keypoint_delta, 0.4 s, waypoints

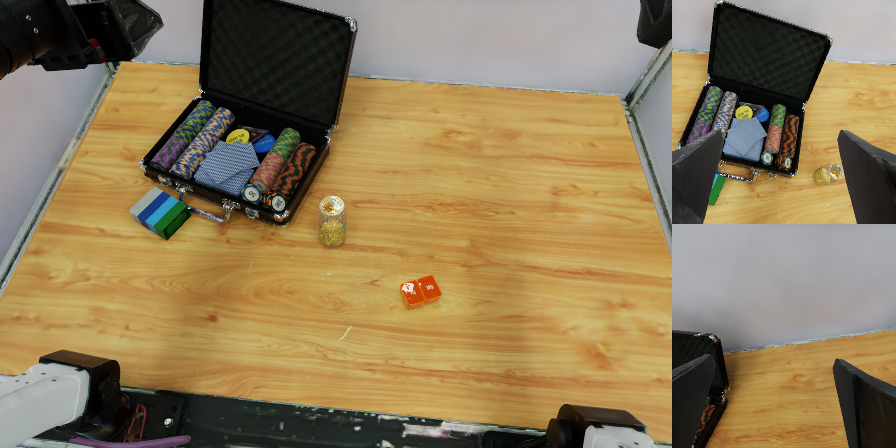R 314 238 385, 6 -7 100, 96 29 -4, 87. L -226 298 443, 28 21 94, 94 -25 -22, 87. Camera 719, 0 84 55, 100 0 0

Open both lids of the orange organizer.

R489518498489538499492528500
